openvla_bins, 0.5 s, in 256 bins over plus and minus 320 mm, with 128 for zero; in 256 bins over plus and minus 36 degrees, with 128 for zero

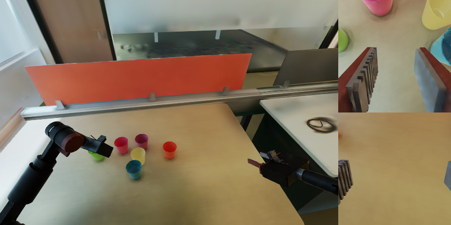R 379 197 694, -42 -8 90, 88 -28 38, 70. L -288 179 735, 16 43 89, 93 22 -28, 27. Base. Camera 783, 0 -78 -63

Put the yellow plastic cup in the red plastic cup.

128 128 128 128 128 128 255 128 128 128 128 128 128 94 137 126 126
